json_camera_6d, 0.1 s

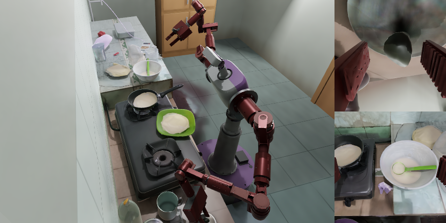R 17 -500 1634, -76 61 23, -28 -62 73, 92. L 194 552 1172, 45 84 30, 43 -50 76, 48. Camera 1237, 0 -75 -66
{"right": {"position": [0.017, -0.500, 1.634], "rotation": [-0.589, -0.492, -0.641, -0.281, -0.620, 0.733], "gripper": 0.092}, "left": {"position": [0.194, 0.552, 1.172], "rotation": [-0.784, 0.214, 0.583, 0.427, -0.498, 0.755], "gripper": 0.048}}

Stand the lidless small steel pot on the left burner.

{"right": {"position": [0.017, -0.500, 1.634], "rotation": [-0.588, -0.491, -0.642, -0.281, -0.620, 0.732], "gripper": 0.092}, "left": {"position": [0.190, 0.524, 1.151], "rotation": [-0.803, 0.148, 0.578, 0.442, -0.502, 0.743], "gripper": 0.048}}
